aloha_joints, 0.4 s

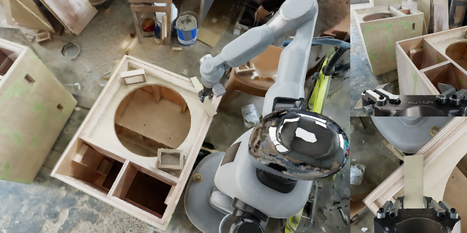R joints -94 -25 41 126 0 5 -58, 285 -309 770, -2 0 -100, 63 77 -1, 39. L joints 137 -50 -112 -122 -59 29 46, 295 451 943, 76 -31 -57, -37 -93 0, 101. Camera 198 223 1875, 16 -32 -93, -90 -44 0
[2.399, -0.875, -1.953, -2.126, -1.022, 0.501, 0.811, 1.00, -1.636, -0.435, 0.718, 2.201, -0.005, 0.084, -1.011, 0.38]

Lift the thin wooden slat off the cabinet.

[2.399, -0.875, -1.953, -2.126, -1.022, 0.501, 0.811, 1.00, -1.532, -0.468, 0.813, 2.118, 0.306, 0.233, -1.121, 0.00]
